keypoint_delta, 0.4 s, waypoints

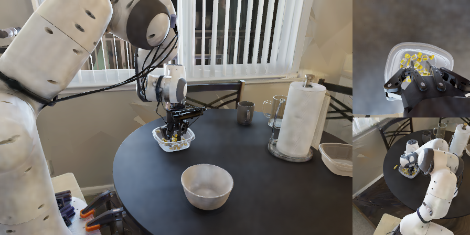R -8 520 934, -1 100 -1, -83 -1 -56, 45. Camera 541, 0 39 92, 100 0 0

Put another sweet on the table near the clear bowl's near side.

R498505497497500500504501506
